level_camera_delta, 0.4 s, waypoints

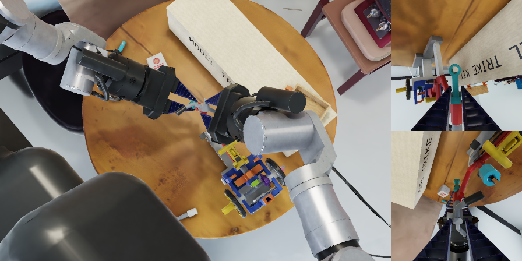R 24 1067 219, -38 87 31, -34 18 -92, 27. L -10 1166 251, 76 63 -17, 34 -17 92, 19. Camera 1312, 0 99 16, 100 0 0

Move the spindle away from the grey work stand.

R515469489500500500501 L472480506500500500499
